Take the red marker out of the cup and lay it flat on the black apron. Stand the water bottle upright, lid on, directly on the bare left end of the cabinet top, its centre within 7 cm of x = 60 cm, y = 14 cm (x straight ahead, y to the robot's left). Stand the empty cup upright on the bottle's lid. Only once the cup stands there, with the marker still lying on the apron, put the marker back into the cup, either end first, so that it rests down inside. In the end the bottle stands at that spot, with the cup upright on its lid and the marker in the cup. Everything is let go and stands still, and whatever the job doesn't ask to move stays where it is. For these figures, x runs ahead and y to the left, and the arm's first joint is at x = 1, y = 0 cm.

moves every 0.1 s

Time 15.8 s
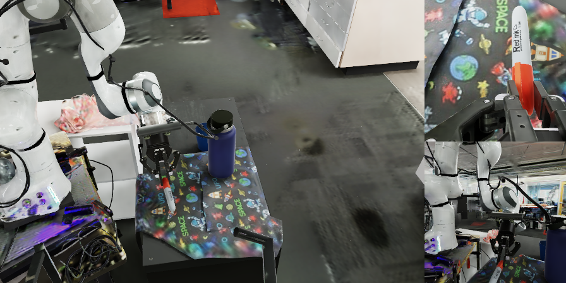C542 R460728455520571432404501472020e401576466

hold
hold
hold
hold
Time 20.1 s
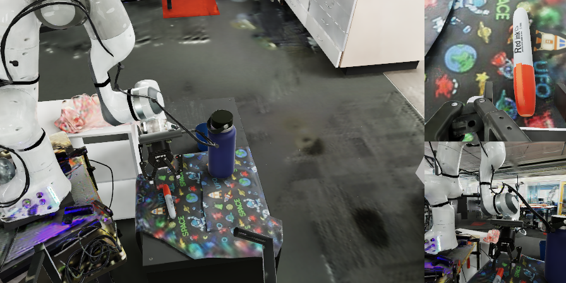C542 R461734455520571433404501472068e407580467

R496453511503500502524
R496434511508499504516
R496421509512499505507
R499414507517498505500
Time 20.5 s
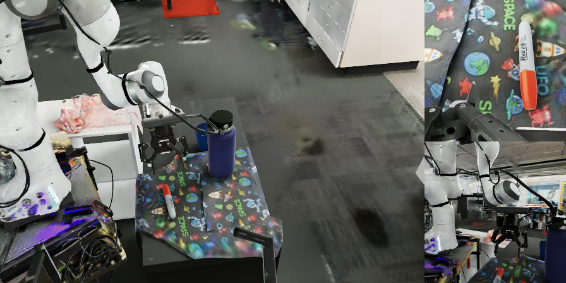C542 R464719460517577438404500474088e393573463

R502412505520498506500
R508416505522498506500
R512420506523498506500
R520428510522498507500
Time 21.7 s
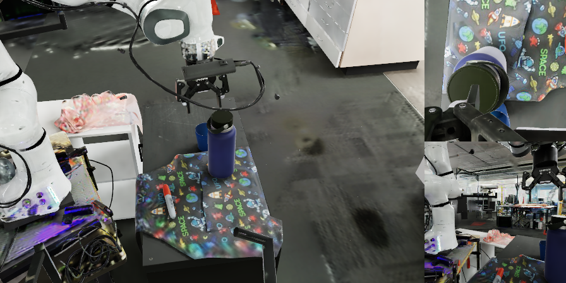C542 R493670474507599490403504474088e377569454

R525501519507497507500
R522501518507497506500
R519501517506497505500
R515501514505498505500
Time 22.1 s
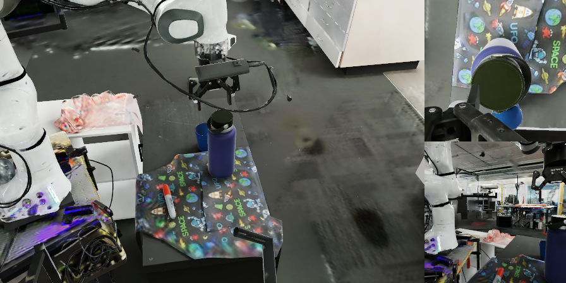C542 R500670477504600495403503474088e384570457

R512501512505498505500
R510501511504498504500
R508501511504497504500
R507501511504497504500
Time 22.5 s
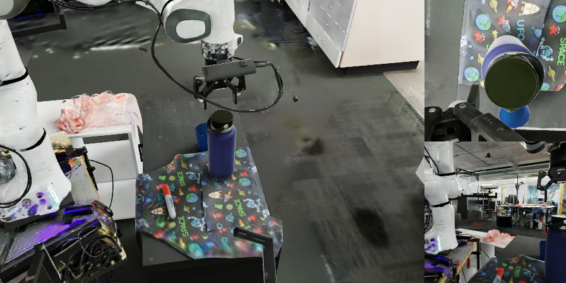C542 R504671479504600496403503474088e388571458

R506501511504497504500
R505501510504497504500
R502501508503498504500
R500501507503498504500
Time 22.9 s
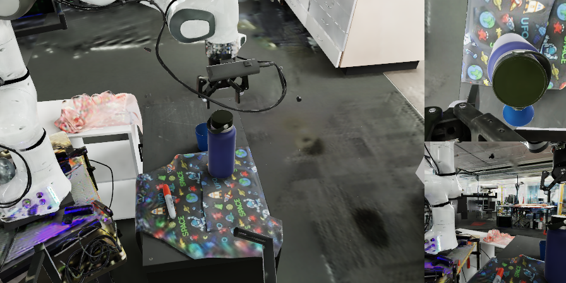C542 R506671480503600497403502474088e390571459

R498501506503498503500
R498500506503498503500
R497500506503498503500
R498500505502498503500
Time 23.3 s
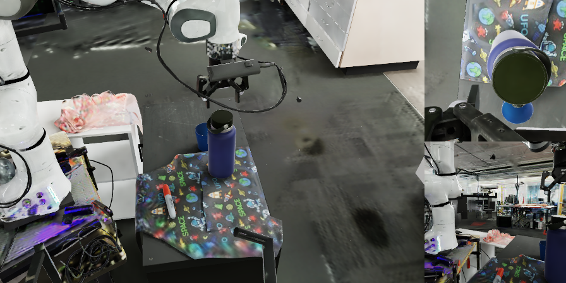C542 R505671481501600499404501473088e391572459

R499500503
hold
hold
hold
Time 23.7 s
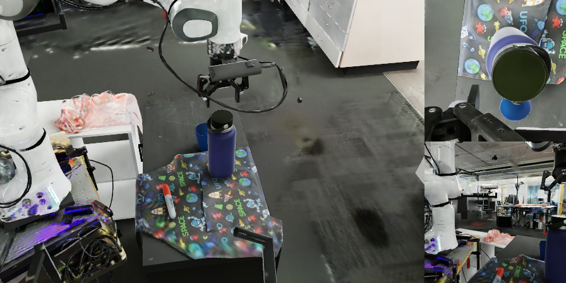C542 R505671482500600500404500472088e392572459

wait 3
R499507500
R499515500
R499524499
R500528499
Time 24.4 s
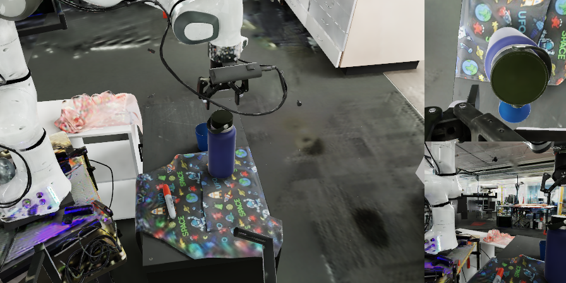C542 R505674482499600499404498472088e393572460

R500529499
R500524500
R499520500
R499515500
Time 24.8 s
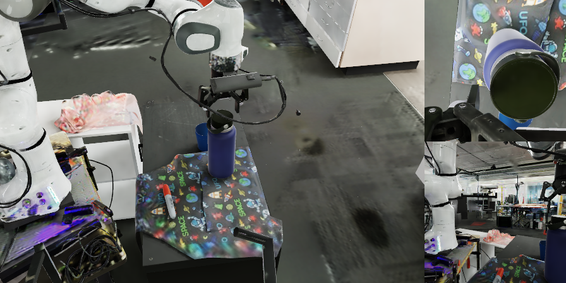C542 R505681482498600499404498472088e396573461

R499513500501500497500
R499513500501500497500
R499512500
R499512500
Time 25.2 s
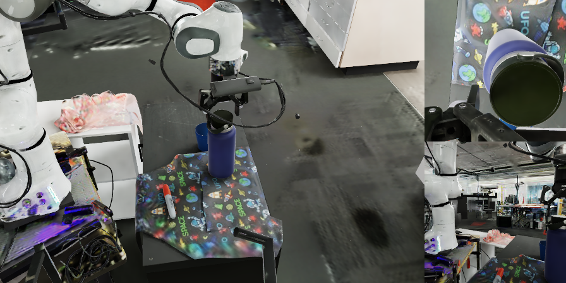C542 R505684482498600499404498473088e397574461

R499511500
R499509500
R499506500
R499504500
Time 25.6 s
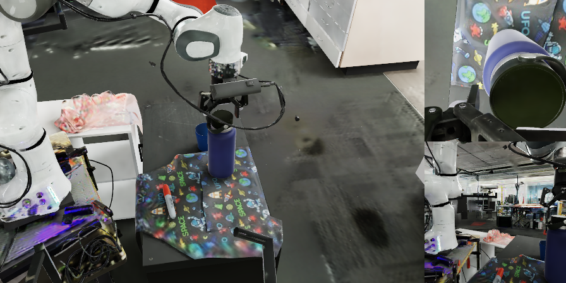C542 R505685482499600499404498473088e397574461

R499503500
R498503499
R497501499
R497499499
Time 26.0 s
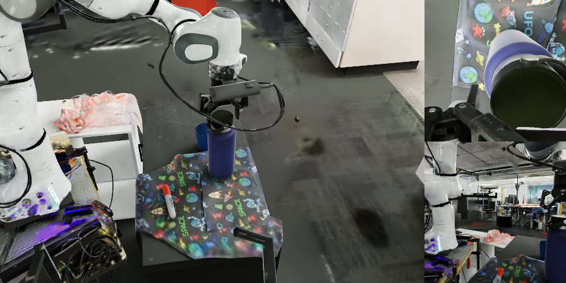C542 R505687482500600499404500472088e397574461

R497497499
R498497500
R498497500
hold
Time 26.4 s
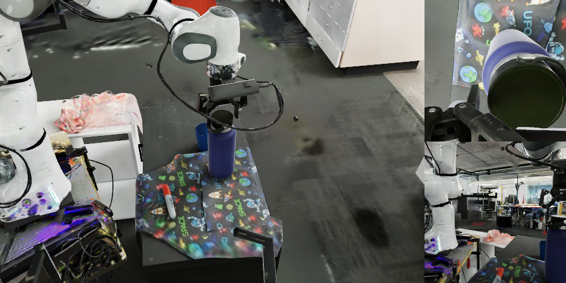C542 R505686482501600500404501472088e396574461

hold
hold
hold
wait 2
R501501500500500500460
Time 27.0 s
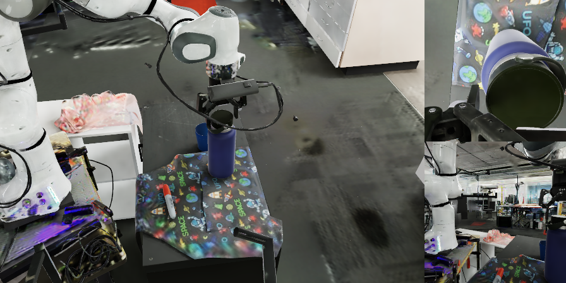C542 R505686481501600500404501473086e396573461

R501501500500500500460
R501501500500500500460
R501501500500500500460
R500501500500500501460
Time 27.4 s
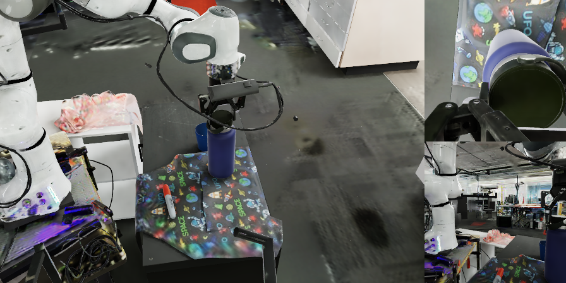C542 R505686481501600500404501473070e396573460

R500501500500500501460
R500501500500500501460
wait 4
R500493501
R500485501
R500469501500501501490
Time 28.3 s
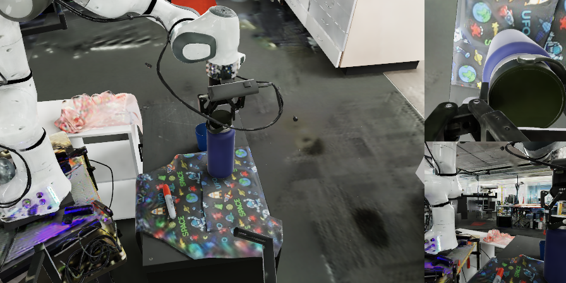C542 R504686481499600500404499472070e396573460

R501453501500503500490
R502433507500509498490
R501417513500516497490
R500429512500515496490
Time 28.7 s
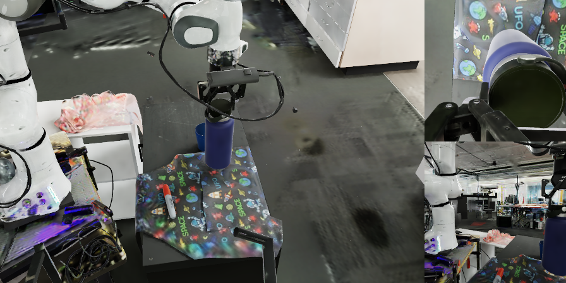C542 R504674483497600500402498479070e393572460

R495432521499518496490
R491437528499522497490
R488446536498523498490
R488451540498523497490
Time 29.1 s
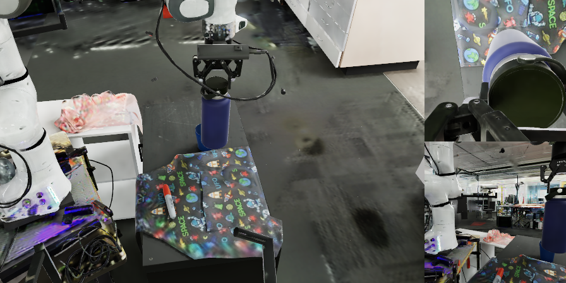C542 R500660492497600501400497497070e388571459

R489458538498521497490
R489466537498521497490
R488471537498521497490
R489474536498521497490
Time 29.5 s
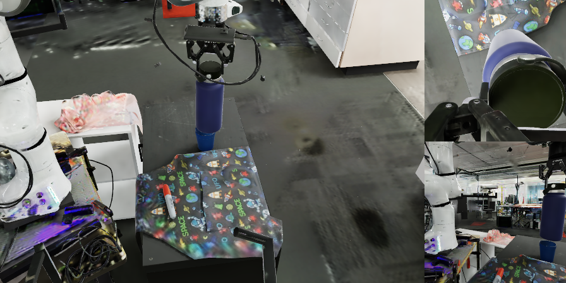C542 R495655505497600501401497516070e386570461

R488478539498521497490
R488481540498521496490
R489483539498521496490
R490487539498521496490
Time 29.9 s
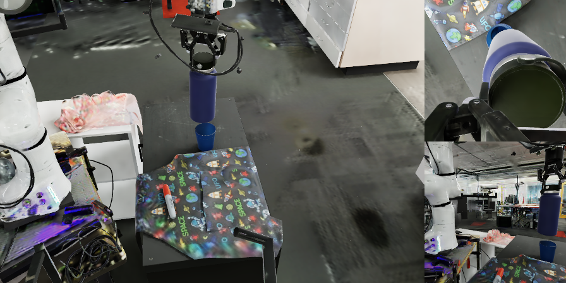C542 R490655518497600501406497533070e385571463

R491491540498521496490
R493494538498520496490
R495498540498521496490
R497501541499521495490
